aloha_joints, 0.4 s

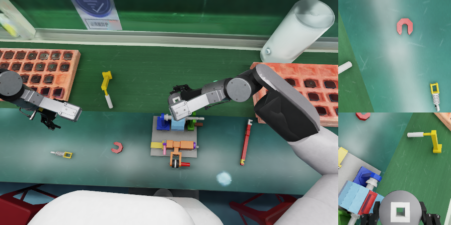R joints 60 56 -59 -114 10 17 64, 390 -50 260, 16 60 -78, 81 38 45, 58. L joints 18 113 -5 -112 -20 7 -69, 329 371 218, 0 0 -100, -97 25 0, 70. Camera 142 -32 841, 33 1 -94, 4 -100 0
[0.318, 1.974, -0.079, -1.950, -0.343, 0.126, -1.198, 0.99, 1.044, 0.972, -1.031, -1.991, 0.180, 0.292, 1.125, 0.82]

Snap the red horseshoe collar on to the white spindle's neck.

[0.318, 1.974, -0.079, -1.950, -0.343, 0.126, -1.198, 1.00, 1.028, 1.262, -0.965, -2.170, 0.172, 0.061, 1.148, 0.59]
